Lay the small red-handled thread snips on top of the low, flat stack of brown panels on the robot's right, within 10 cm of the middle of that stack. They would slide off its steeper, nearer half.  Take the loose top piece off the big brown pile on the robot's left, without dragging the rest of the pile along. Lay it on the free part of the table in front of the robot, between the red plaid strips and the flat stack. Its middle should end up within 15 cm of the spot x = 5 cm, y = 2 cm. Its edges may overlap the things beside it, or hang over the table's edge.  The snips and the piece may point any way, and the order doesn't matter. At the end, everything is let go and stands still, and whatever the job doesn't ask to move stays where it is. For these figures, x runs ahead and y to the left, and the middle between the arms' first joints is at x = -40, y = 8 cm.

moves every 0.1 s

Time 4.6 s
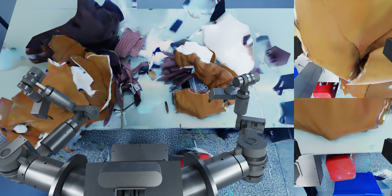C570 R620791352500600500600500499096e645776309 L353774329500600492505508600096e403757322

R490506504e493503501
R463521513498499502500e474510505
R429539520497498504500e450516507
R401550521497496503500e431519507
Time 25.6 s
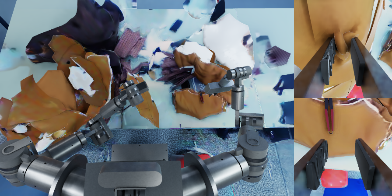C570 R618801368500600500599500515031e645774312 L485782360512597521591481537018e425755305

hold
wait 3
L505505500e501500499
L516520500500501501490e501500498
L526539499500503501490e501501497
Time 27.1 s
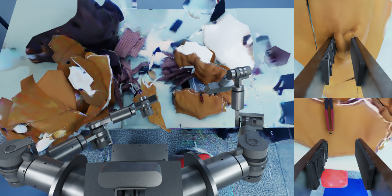C570 R618801368500600500599500515031e645774312 L503834360512597521591480537018e426757300

L499503499
hold
hold
hold
hold
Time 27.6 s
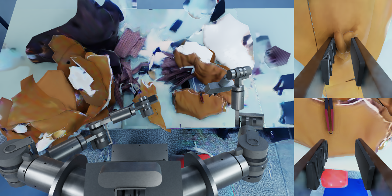C570 R618801368500600500599500515031e645774312 L502834360512597521591480538018e426757300

L500501499500500500525
L500501499500500500525
L500500500500500500512
hold
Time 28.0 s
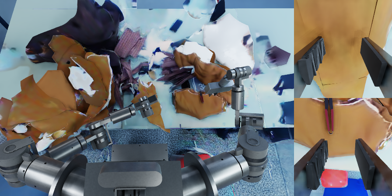C570 R618801368500600500599500515031e645774312 L502834360512597521591481538042e426757300

hold
hold
hold
hold
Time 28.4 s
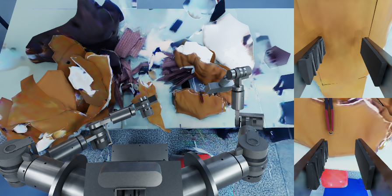C570 R618801368500600500599500515031e645774312 L502834360512597521591481538042e426757300

hold
hold
hold
L497481500
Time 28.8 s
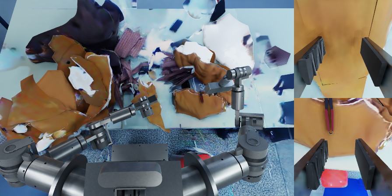C570 R618801368500600500599500515031e645774312 L502833360512597521591481538042e425757300

L494461499
L489457498
L485458497e481502519
L481461495e478502521
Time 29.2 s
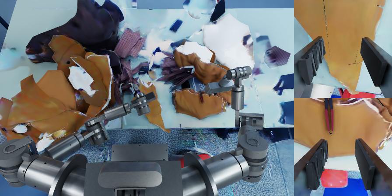C570 R618801368500600500599500515031e645774312 L497815358512597520591481538042e419759306

L478462495
L477462493
L477462493
L488479496e490497512
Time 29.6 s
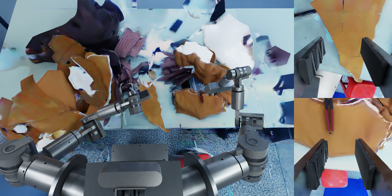C570 R618801368500600500599500515031e645774312 L488800355512597521591481538042e413760310

L498495500e495496509
L499500502
hold
hold
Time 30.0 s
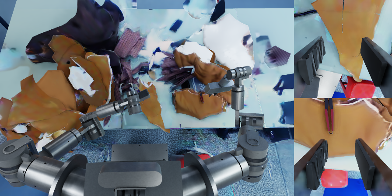C570 R618801368500600500599500515031e645774312 L487799355512597521591481538042e412760312

hold
hold
hold
hold
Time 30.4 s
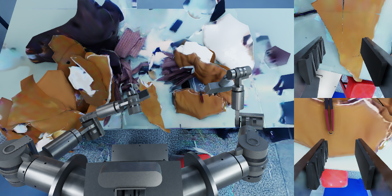C570 R618801368500600500599500515031e645774312 L487799355512597521591481538042e412760312

hold
hold
hold
hold
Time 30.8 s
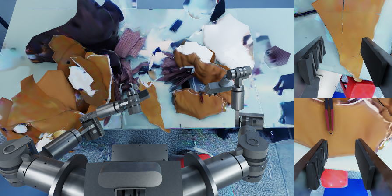C570 R618801368500600500599500515031e645774312 L487799355512597521591481538042e412760312

hold
hold
hold
